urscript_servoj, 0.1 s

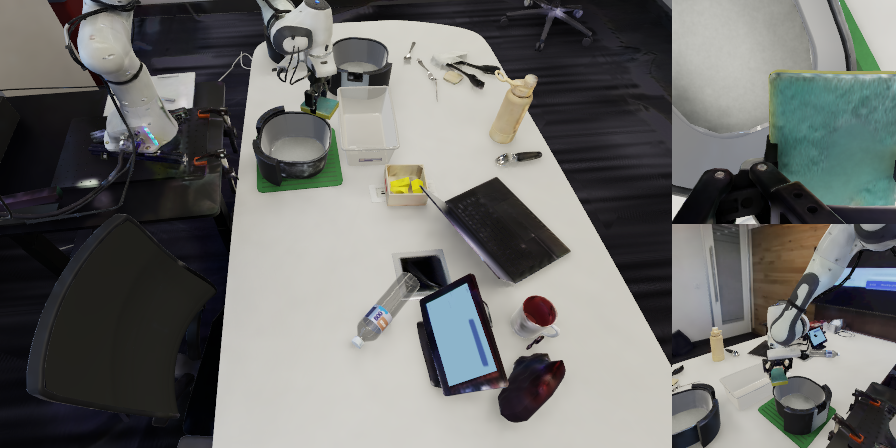R joints 5 27 1 -128 -3 154 42, 528 63 186, -4 -1 -100, 55 83 -3, 70. Camera 443 -1034 1120, 7 55 -83, 99 -13 0
servoj([0.0923, 0.4774, 0.0216, -2.2414, -0.0462, 2.6857, 0.7276])
rq_move(51)

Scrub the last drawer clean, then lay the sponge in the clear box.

servoj([0.1469, 0.5885, -0.0064, -2.0332, 0.0189, 2.5364, 0.9439])
rq_move(166)
